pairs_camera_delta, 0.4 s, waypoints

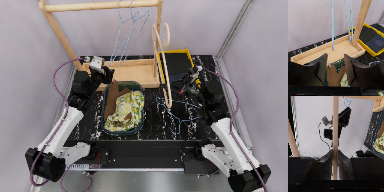R 89 -42 681, -86 -46 23, 3 40 92, 12. L -179 -139 804, 39 -77 50, 92 36 -17, 42. Camera 966, -2 -50 -86

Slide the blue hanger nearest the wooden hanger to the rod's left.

R: position x=+9 y=+13 z=-1 rotation rx=-3.9 ry=-3.7 rz=-4.7 grip=-12 | L: position x=+2 y=-25 z=+4 rotation rx=+2.1 ry=-0.5 rz=-0.9 grip=+1
